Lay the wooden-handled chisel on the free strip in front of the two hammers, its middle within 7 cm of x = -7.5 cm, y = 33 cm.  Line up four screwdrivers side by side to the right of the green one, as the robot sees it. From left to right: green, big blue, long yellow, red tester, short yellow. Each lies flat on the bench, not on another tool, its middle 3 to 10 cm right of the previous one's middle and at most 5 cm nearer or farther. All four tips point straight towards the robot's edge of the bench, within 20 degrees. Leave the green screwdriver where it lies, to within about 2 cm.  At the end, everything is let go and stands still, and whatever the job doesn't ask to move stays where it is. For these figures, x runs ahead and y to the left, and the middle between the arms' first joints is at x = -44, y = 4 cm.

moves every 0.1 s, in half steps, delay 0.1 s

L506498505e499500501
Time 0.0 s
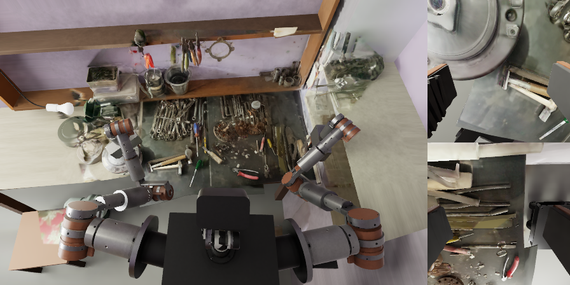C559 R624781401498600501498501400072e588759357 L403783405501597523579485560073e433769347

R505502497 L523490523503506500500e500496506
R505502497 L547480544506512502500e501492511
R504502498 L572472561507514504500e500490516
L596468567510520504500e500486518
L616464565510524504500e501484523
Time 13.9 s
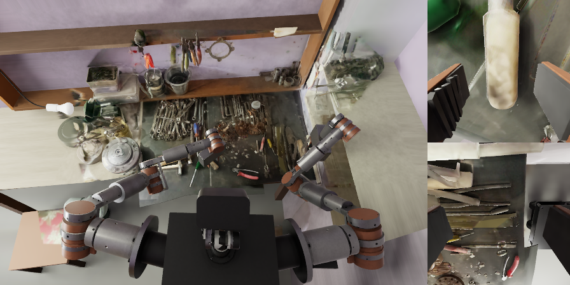C559 R624781402498600501498501400072e587758357 L503816406500600500577500564052e436749367

L500508500
L500508500
L500508500
L500506500
L499504499
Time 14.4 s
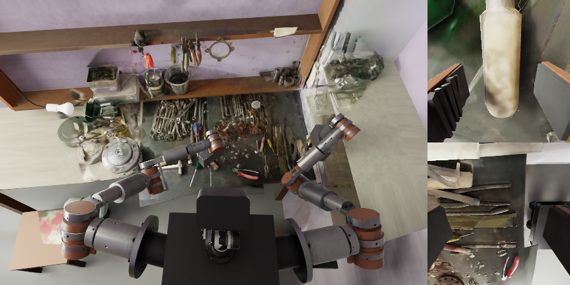C559 R624781402498600501498501400072e587758357 L503818406500600500577500564052e436749367

L499504499
L500506500
L500506500
L500504500
L501504499
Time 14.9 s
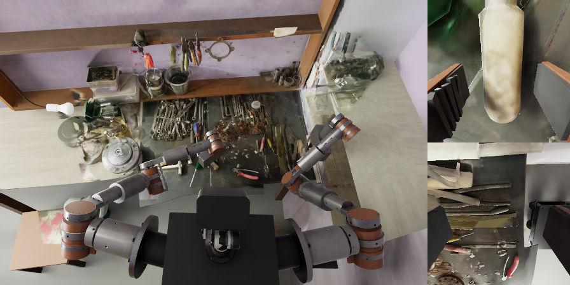C559 R624781402498600501498501400072e587758357 L503819406500600500577500564052e436750367

L501506499
L500506500
L499504501
L500504500
L499504499
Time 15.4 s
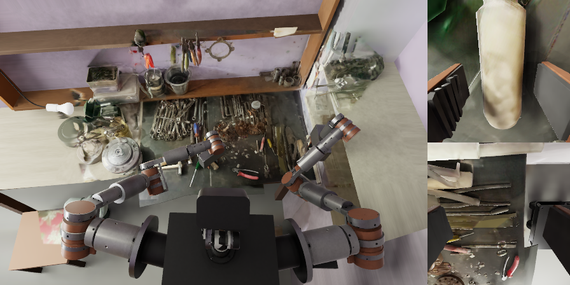C559 R624781402498600501498501400072e587758357 L503820406500600500577500564052e436750366

hold
hold
hold
hold
L500500500500500500460
L500500500500500500460
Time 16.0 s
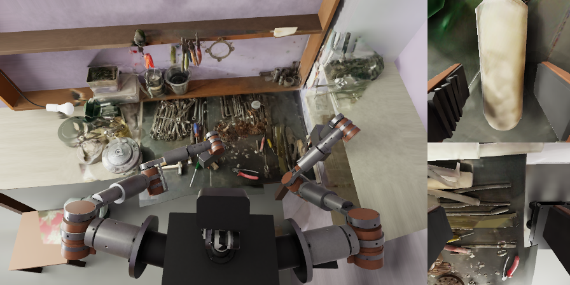C559 R624781402498600501498501400072e587758357 L503820406501600500577500564036e436750366

L500500500500500500465
L501500501500500500466
L500500500500500500466
L500488500
L500476500
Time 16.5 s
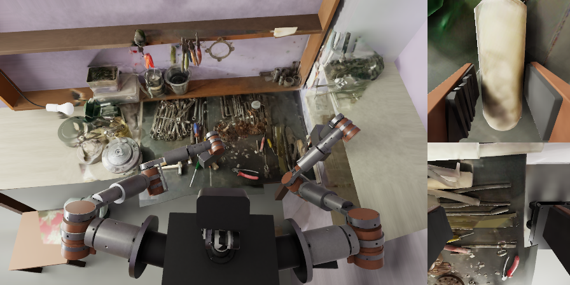C559 R624781402498600501498501400072e587758357 L503820405500600500577500564036e436750367

L501472501
L501472501
L500472500
L500486500
hold
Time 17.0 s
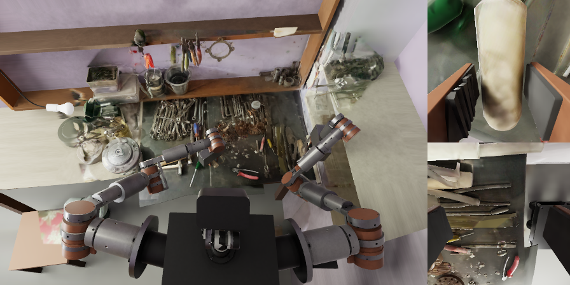C559 R624781402498600501498501400072e587758357 L503813405500600500578500563036e436749368

hold
hold
L498494496499498499490e497502500
L489480485496494499490e486506501
L476464473491488498490e472514502
L460452464490486496490e459520501
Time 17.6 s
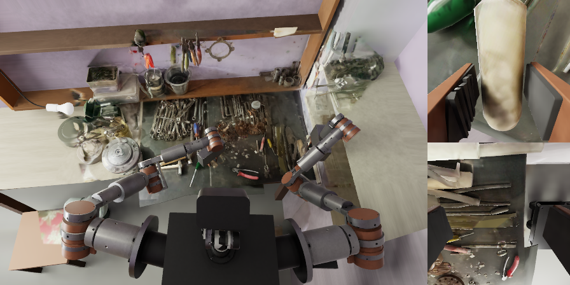C559 R624781402498600501498501400072e587758357 L500809402501600497574502567036e432750368

L445442462491484498490e452524500
L437438463493484499490e450522499
L434440466496486499490e450520499
L435448471497488500490e454518497
L444462479499492499490e466514496
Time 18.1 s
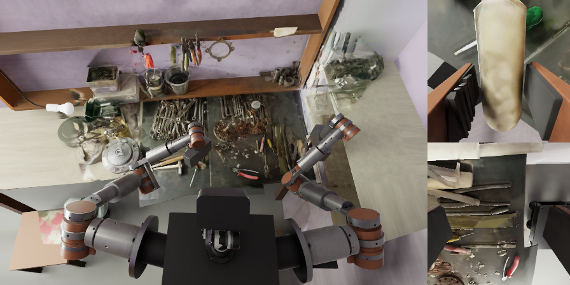C559 R624781402498600501498501400072e587758357 L483793392502600491564506577036e421755368

L465478488500494500490e479510497
L488492495e494502500
hold
hold
hold
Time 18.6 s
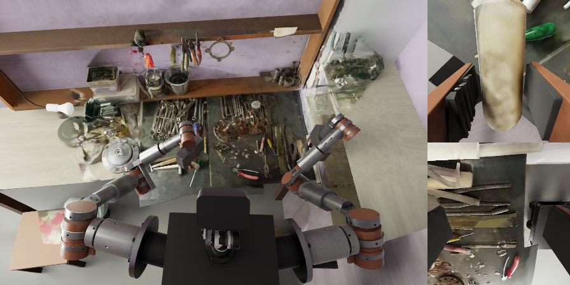C559 R624781402498600501498501400072e587758357 L478790390502600491562506578036e415759365

hold
L487512497500498500490e490514491
L452540484499490499490e464548465
L410570466497480500490e438582431
L379586449496472504490e421596406
L368582441499470507490e417586397
L382564443499474507490e428566404
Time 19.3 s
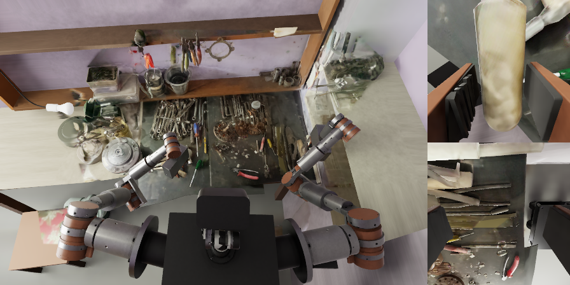C559 R624781402498600501498501400072e587758357 L458804382503599490548507587036e405772353

L422538458498484506490e455538436
L471514482499494501490e482514476
L496504496
hold
hold
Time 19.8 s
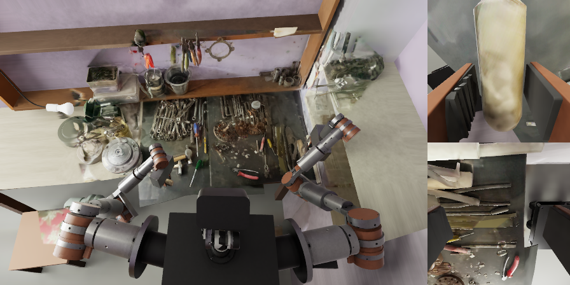C559 R624781402498600501498501400072e587758357 L444811376501599490539509592036e394781340

hold
L499508501507500501490
L499514501514500502490
L499516499513500501490
L499514499508500499490e471500493
L497512497e476496500
L497512497
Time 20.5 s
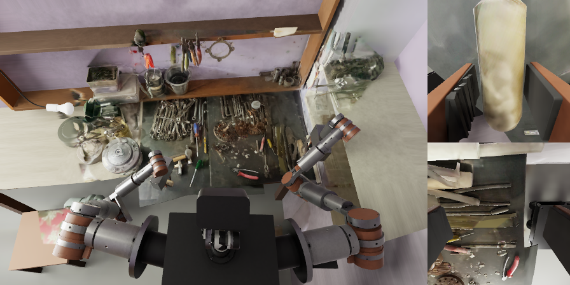C559 R624781402498600501498501400072e587758357 L444815376501600500538500593036e390782338

L500512500
L500510500
L500508500
L500508500
L500508500
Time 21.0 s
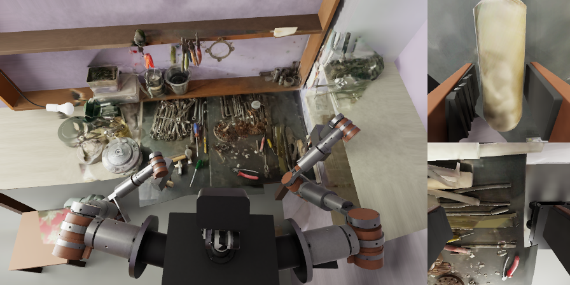C559 R624781402498600501498501400072e587758357 L444817376501600499537500593036e389782337

L499508499
L499506499
L500504500e489496503
L500504500e490496505
L500504500
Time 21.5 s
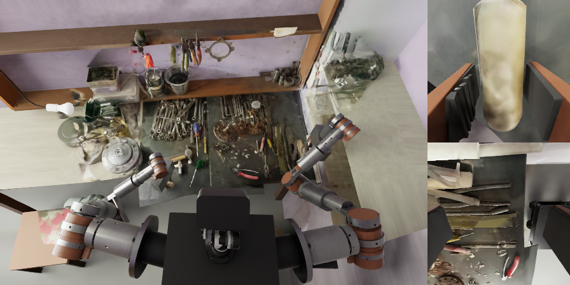C559 R624781402498600501498501400072e587758357 L444819376501600499538500593036e388782337

L500506500
L500506500
L500504500
L500504500
L500504500
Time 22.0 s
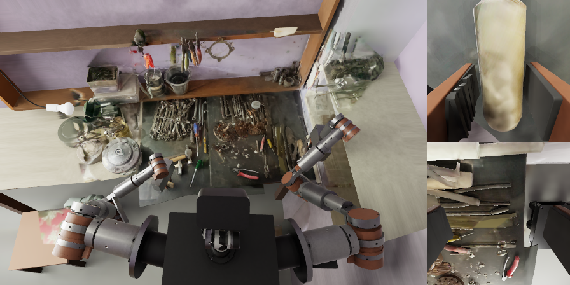C559 R624781402498600501498501400072e587758357 L444820376501600499538500593035e387781337

L501506499
L500506500
L499504499
hold
hold
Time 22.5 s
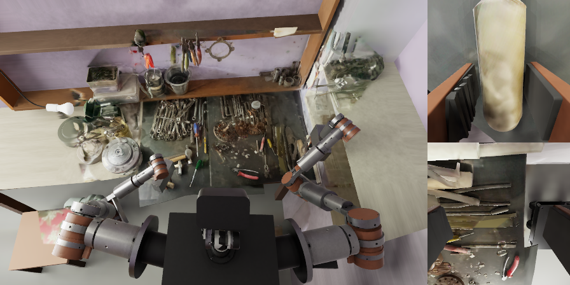C559 R624781402498600501498501400072e587758357 L444821376501600499538500593035e387782336

hold
hold
L500500500501502501514
L500500500500502500512
L500500500500500500506
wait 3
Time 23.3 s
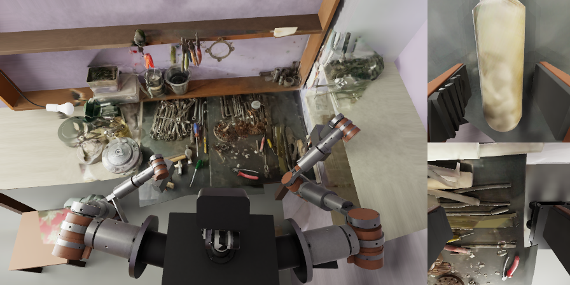C559 R624781402498600501498501400072e587758357 L444821376500600500538500592048e387781337

hold
L501488501
L500476500
L501472501
L501472501
L501472501
L501474501
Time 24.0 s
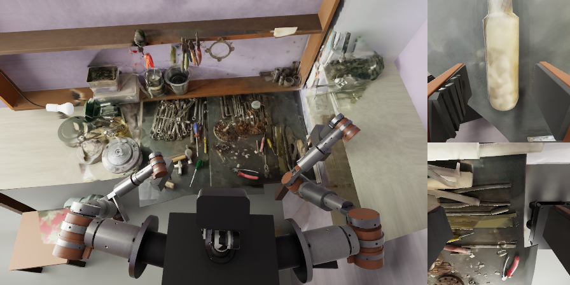C559 R624781402498600501498501400072e587758357 L443815376500600500539500592048e388780339

L501472501
L501472501e494486522
L500472500e489484525
L499472501
L501484501
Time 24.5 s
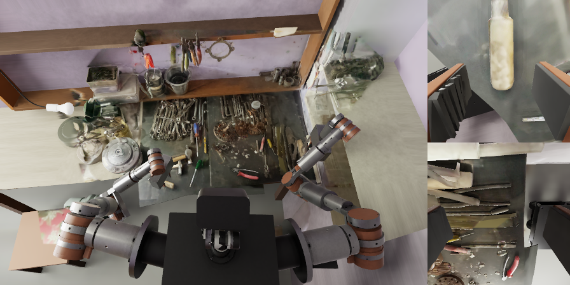C559 R624781402498600501498501400072e587758357 L443807376500600500538500592048e389778343

hold
hold
hold
L502500504501502499500e499500501
L511502515501506499500e503496508
L523502528503514500500e514490520
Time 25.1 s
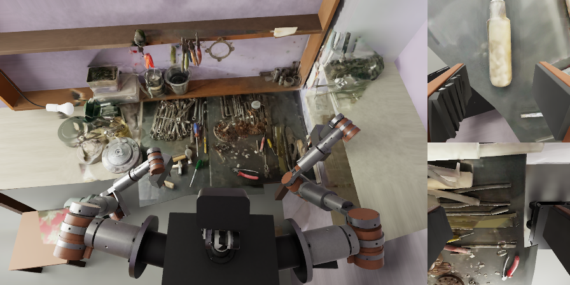C559 R624781402498600501498501400072e587758357 L444807377500600500540499592048e390776346

L534500543504520501500e522484530
L542498558506524500500e528476538
L548496569508530499500e531470543
L551492578509534502500e535464547
L555490586510536504500e540458551
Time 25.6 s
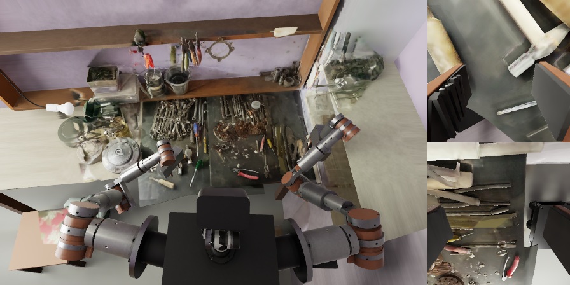C559 R624781402498600501498501400072e587758357 L456806394501600506563495577048e397770355

L557484593513538503500e541452553
L554478596513538503500e541448553
L551474599513538506500e543442551
L547470601515540508500e543438548
L543464599516538509500e541436544
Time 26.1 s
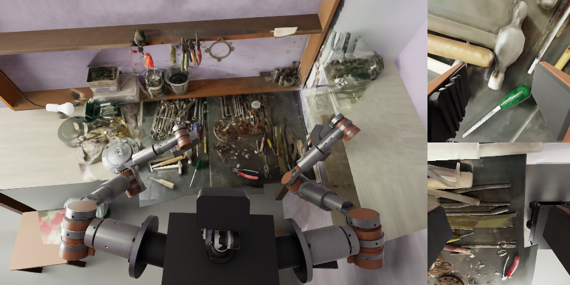C559 R624781402498600501498501400072e587758357 L471801420501598518588490547048e408756369

L535460596515536510500e539436540
L531456589515534510500e537436533
L525454584515530510500e533440529
L519456575513526512500e530444524
L515460564512522511500e525450520
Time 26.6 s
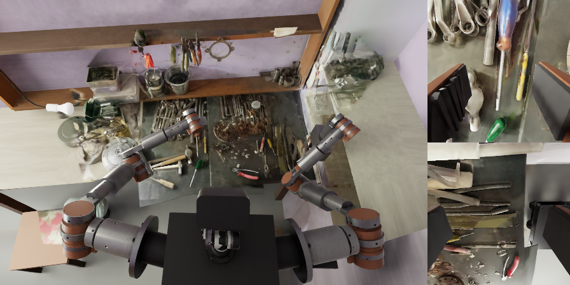C559 R624781402498600501498501400072e587758357 L479791444499595531599496516048e417740377

L511466550509518508500e518462513
L505474537507512507500e513472509
L503484521504508504500e506484505
L500494506e501496501
hold
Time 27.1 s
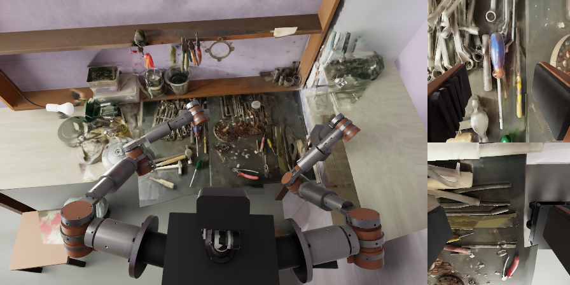C559 R624781402498600501498501400072e587758357 L480785452498593537600500505048e422734380

hold
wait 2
L500526518504498498500e508512494
L493588550510494498500e524538479
L482636556510494501500e536554465
L481616531506496502500e531544471
